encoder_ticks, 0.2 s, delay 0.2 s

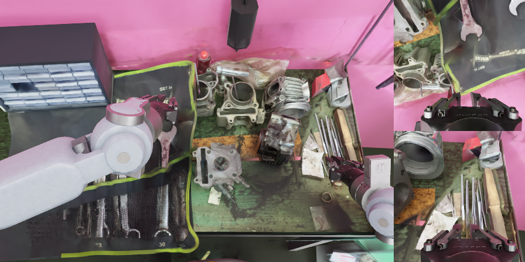R joints -170 -3 92 124 90 0 37, 387 -343 10, 64 1 -77, 1 -100 0, 16. L joints -14 -37 50 -126 60 -29 64, 506 82 203, 65 -23 -72, 34 94 0, 20. Camera 114 51 918, 39 -3 -92, -9 -100 0
112,2011,3091,3461,3075,2052,2468,16,1886,1629,2611,619,2726,1718,2775,20

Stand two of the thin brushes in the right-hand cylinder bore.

167,2001,3021,3455,3073,2070,2467,0,1886,1629,2611,619,2726,1718,2775,20
